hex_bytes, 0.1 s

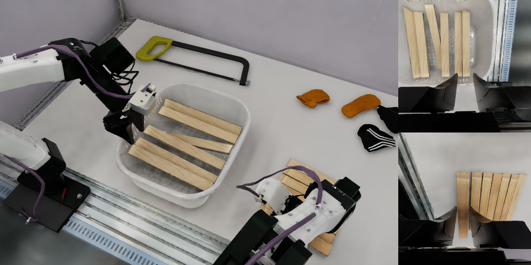R 220 862 402, -32 84 43, 54 -21 82, 28. L -154 734 591, 59 76 -29, -43 0 -90, 40. Camera 904, 0 78 63, 100 0 0

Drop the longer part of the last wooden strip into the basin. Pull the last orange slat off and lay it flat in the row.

7FC800807800800800D628317A07418947D874C8AF
